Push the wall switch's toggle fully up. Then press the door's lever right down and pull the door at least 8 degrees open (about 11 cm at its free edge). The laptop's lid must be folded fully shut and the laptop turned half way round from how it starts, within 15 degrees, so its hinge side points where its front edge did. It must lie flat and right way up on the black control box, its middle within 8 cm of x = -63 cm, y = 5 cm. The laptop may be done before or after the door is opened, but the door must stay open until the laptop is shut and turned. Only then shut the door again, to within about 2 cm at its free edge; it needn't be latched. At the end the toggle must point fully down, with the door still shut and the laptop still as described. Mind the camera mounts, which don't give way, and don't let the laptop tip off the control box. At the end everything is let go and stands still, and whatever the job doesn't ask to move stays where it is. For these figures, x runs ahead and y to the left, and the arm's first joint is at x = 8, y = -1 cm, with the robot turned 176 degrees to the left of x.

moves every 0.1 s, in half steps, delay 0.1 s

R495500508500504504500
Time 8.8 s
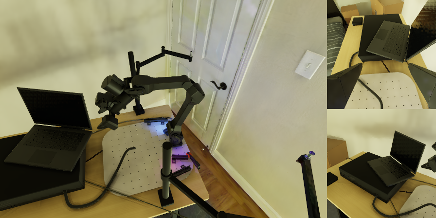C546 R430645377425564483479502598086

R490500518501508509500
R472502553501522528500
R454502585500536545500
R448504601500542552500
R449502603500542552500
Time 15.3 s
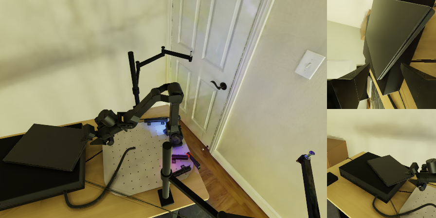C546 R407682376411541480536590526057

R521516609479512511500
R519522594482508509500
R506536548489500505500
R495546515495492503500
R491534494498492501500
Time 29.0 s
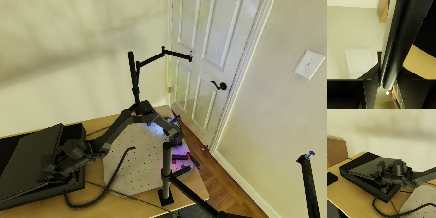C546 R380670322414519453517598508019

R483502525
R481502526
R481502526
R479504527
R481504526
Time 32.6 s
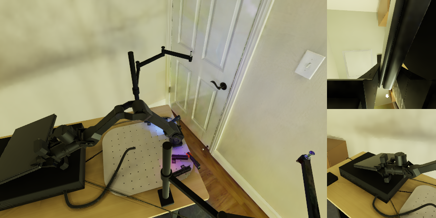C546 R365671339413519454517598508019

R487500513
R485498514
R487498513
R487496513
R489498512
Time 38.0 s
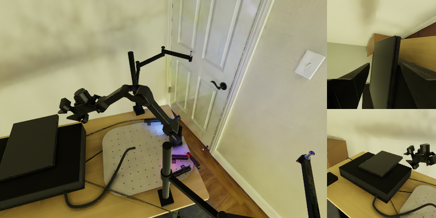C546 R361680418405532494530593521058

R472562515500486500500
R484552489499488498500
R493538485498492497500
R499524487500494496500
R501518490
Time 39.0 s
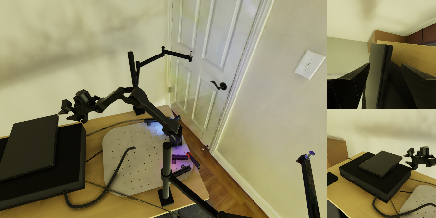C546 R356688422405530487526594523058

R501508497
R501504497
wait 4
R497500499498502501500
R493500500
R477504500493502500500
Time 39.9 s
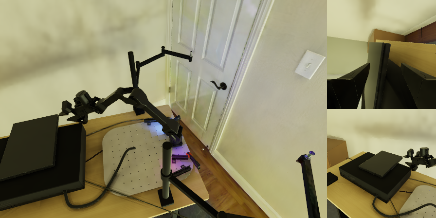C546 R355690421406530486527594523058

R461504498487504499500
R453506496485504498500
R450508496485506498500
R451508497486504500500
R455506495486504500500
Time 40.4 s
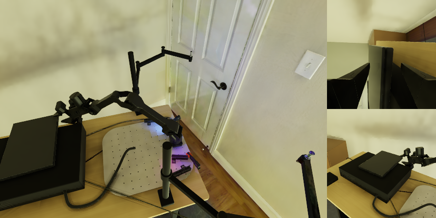C546 R345692421406530486529595511058

R471502499490504499500
R484502501
R493500500498500501460
R497500502498500501460
R500502500500500500460
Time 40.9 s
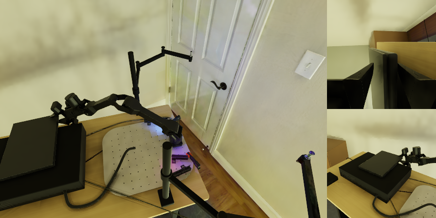C546 R340693421405530486529595506026

R500498500500500500474
R500502500499500498475
R500502500500500500475
R500500500500500500476
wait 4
R500498500
R500494500
R500478500
R502464499
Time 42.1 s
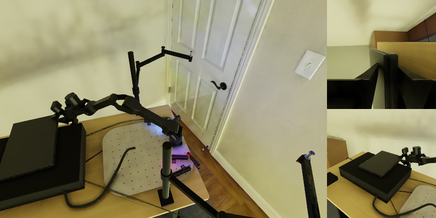C546 R340692421406530486530595506025

R502442499
R502424499
R500406500499500510490
R501398497499500517477
R507412500499502524480
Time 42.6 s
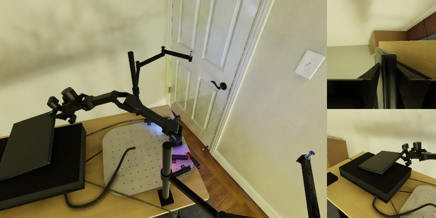C546 R341680420406530486530595505019

R514428503498506527482
R522448512498508520482
R528454522500508514483
R532454529500510512490
R532458532501510509490
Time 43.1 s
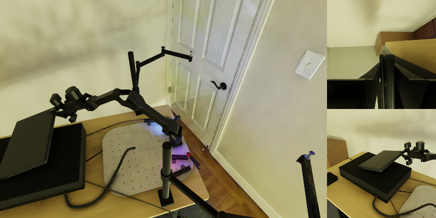C546 R345677420403523489523597503018

R530458526501510509490
R532460525501508509490
R535462525501510509490
R533464526501510509490
R532464525501510509490
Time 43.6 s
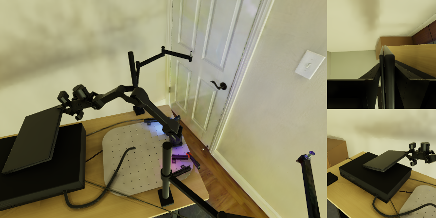C546 R355677426403523496523597501017

R534464524501508509490
R534464524501510509490
R534466524501510509490
R533466522501510509490
R534466524501510509490
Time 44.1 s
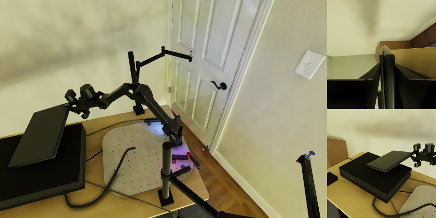C546 R362676430403523502523597500017

R534464521501510509490
R534466521502510511490
R534468521502508511490
R534468521503508508490
R536466520503510508490
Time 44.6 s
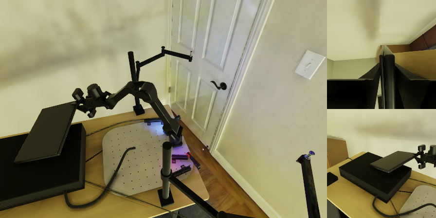C546 R371676433403523508523597499017

R535466518501510509490
R534468517501510509490
R535468518501510509490
R536468515501510509490
R536470515501510509490
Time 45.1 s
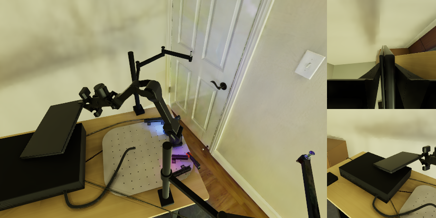C546 R381676437404523516523597497017

R534470517503508508490
R535470518503508508490
R533470515503508508490
R532470513503510508490
R521470511501506509490
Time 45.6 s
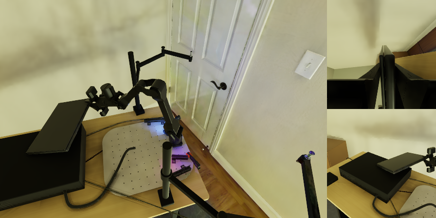C546 R389676439405523521523597496018

R510470508502504511490
R503470508504504510490
R499470506503502508490
R499470506503502508490
R499468506501502509490
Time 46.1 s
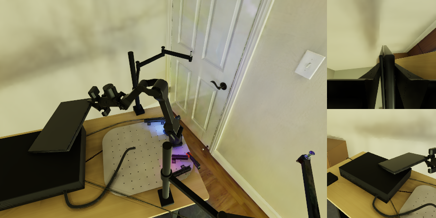C546 R391676439405523523523597496018

R499470506501502509490
R499476506501500506490
R498484504
R499492503
R500494500
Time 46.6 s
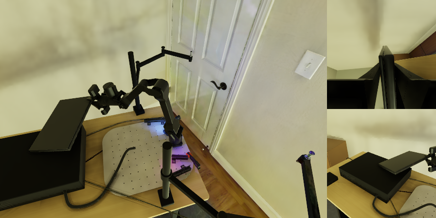C546 R391673440405520524520598497018

hold
hold
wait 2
R506502494
R513504487500500496490
R538506462498498489490
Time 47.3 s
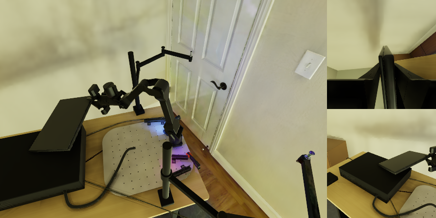C546 R392672440405520525520598496018

R560508441496496486490
R575510420497492488490
R578512409497490492490
R572512401500486496490
R566510395501482497490
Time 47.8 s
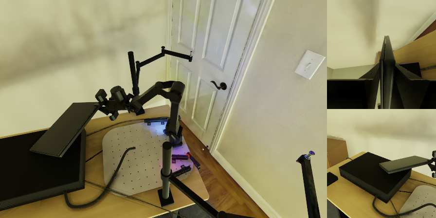C546 R408672424406526521526596495017

R559512390501478497490
R553512384501476497490
R545510380501472497490
R541512377500468496490
R535514374500466496490
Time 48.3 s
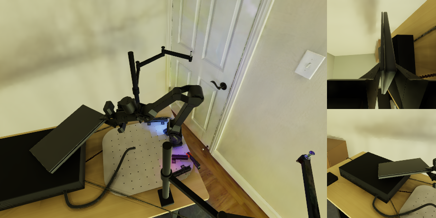C546 R421670398403525505525597499017

R529514373502466496490
R522514373502466496490
R515514373502466496490
R508514373504468495490
R501512374504470495490
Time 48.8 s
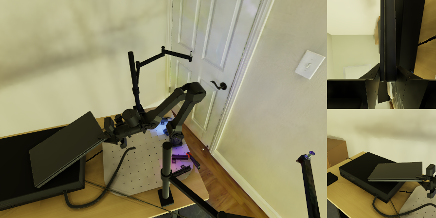C546 R426670364406524476524597506017

R494510377502474496490
R486510376502476496490
R477508377503480498490
R471504379503482498490
R465502392503486501490
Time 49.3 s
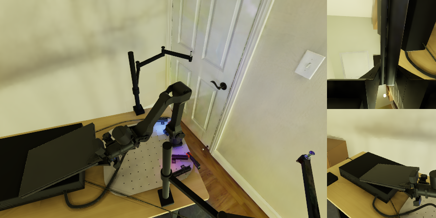C546 R422671337412526461524597509017

R462500401503490501490
R468506433502494503490
R471504464501498506490
R477506486501502506490
R477504493501504506490
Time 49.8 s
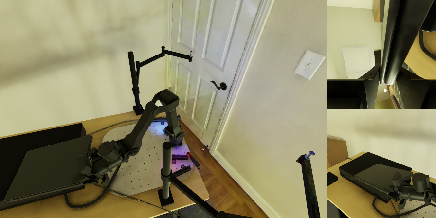C546 R414671320414524455522597509018

R476506499501504506490
R477504500501504506490
R475504501503504505490
R477504500502504503490
R475502501
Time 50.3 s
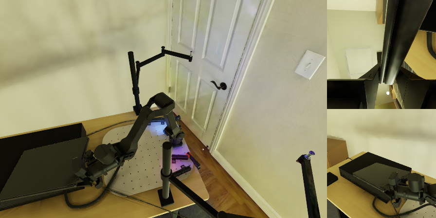C546 R408671318411519458518598506018

R475504501506504501490
R475502501506506501490
R477504500506506501490
R477504505504506500490
R476502503
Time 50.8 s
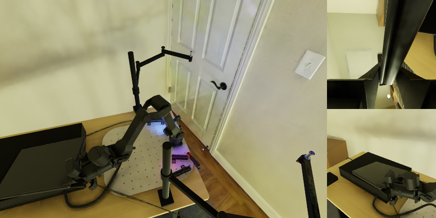C546 R402671318410519460518598505018

R474504504506504501490
R474504504506506501490
R475506506504506500490
R475504506504506500490
R475504506504506500490
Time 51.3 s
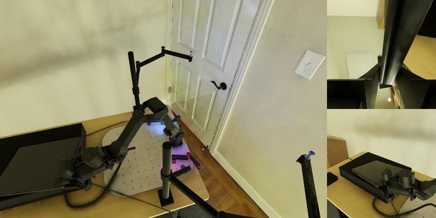C546 R396670318409519463518598505018

R476506503504504500490
R475506506506504501490
R474502507504506502490
R475504506504506500490
R475502506504506500490
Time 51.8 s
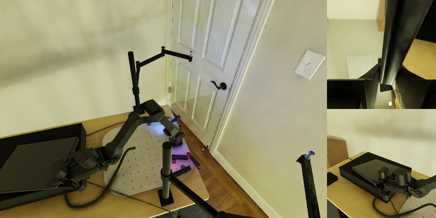C546 R390670318408519467518598504018

R475502506504506500490
R475504509504506500490
R476504508504504500490
R475504509506504501490
R476504508506506501490
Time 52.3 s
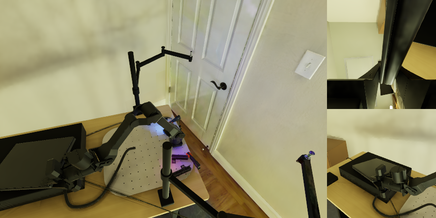C546 R385670319407519469519598504018

R478502507503506501490
R485502507
R492504505
R496506505
R496506505506502499490
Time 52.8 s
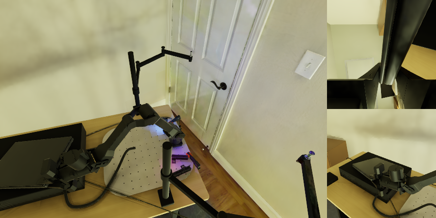C546 R382670319406518472518598503018

R499506506506500499490
R499506506
R499508506
R499504503
hold
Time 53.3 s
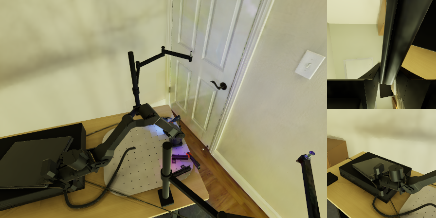C546 R382671319406519472519598504018

hold
R497500502
R495500503
R489500502500502500490
R487500501500504500490
R480498503
R479498504500504500490
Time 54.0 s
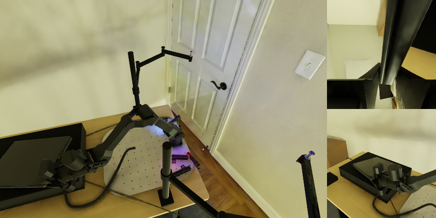C546 R379671320406519473519598505018

R479500504
R479500501501504497490
R487512501503504486514
R491522501506502475513
R494536499508500467530
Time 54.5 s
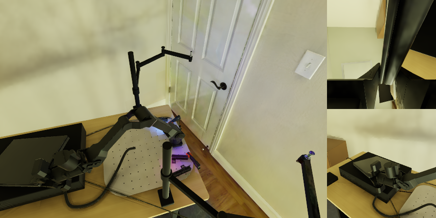C546 R375670320406524476523597505028

R496550500509500461513
R497550499509500461506
R499550498508500464494
R498544497506500468500
R500546496506500468500
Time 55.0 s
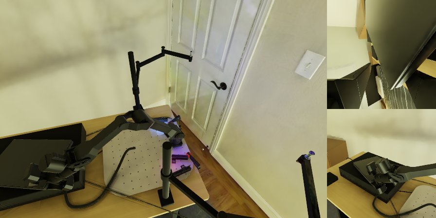C546 R374679320417551479550586512051

R499532498505500478500
R500520500503500486500
R501514502501500494500
R502512503
R504512502
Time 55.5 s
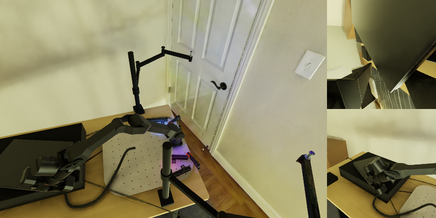C546 R374684319424561480560579515051

R501508502
R501508502
R501506502
R501508502
R502506499
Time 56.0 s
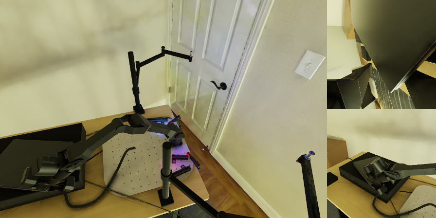C546 R374684319424562480560579515051

hold
hold
hold
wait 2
R503500501
R508500502
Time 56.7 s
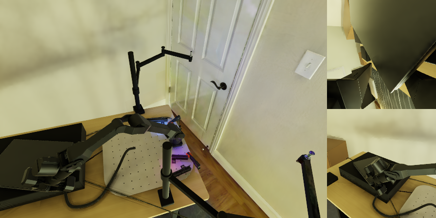C546 R374685320424562481561578515051

R514502503
R520502502
R523500500
R526504496
R524502497
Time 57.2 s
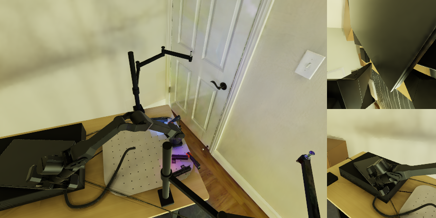C546 R377685322424562482560578514050

R529502498
R532500499
R543492501
R552480503
R559456515499500498519
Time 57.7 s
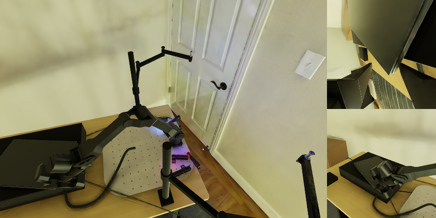C546 R385685323424562482560578515050

R500500500500500500519
R500500500500500500510
R509536499503498493500
R521520496503498493500
R505506492
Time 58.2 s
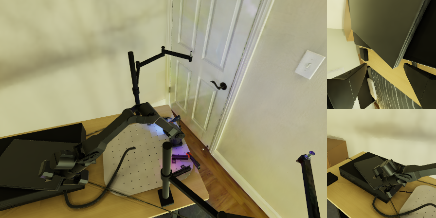C546 R388682326423562483560579514069

R507518493
R508518495
R508518495
R504514495
R502506499
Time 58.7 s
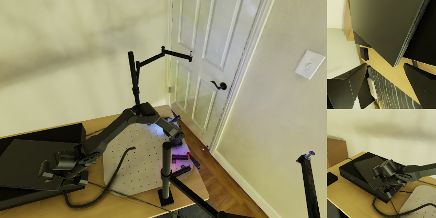C546 R388683325424562483560578514069

hold
hold
hold
R502502499500500500482
R503502501500500500482
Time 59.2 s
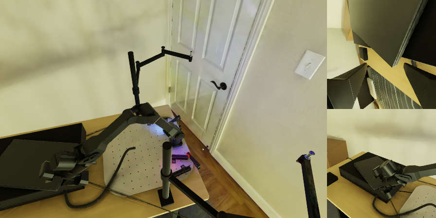C546 R388683325424563483561578515063

R508502502500500500494
R514500503500500500508
R519504504
R521504503
R521504503
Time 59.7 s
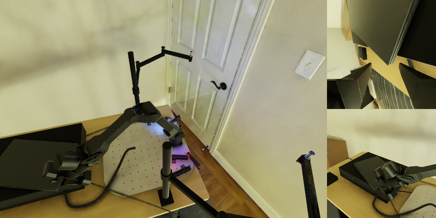C546 R391684326424563482561578515051

R521502503
R527502505
R532502506
R541490510
R550476511
